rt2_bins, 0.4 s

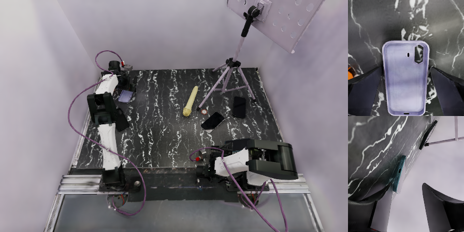R 163 -241 39, 85 -31 -43, 48 9 87, 54. L 588 345 18, 54 -14 -83, -25 -97 0, 90. Camera -122 23 851, 51 2 -86, 0 -100 -2

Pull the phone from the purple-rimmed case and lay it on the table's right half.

0 115 126 139 128 128 128 100 118 124 158 123 131 128 0
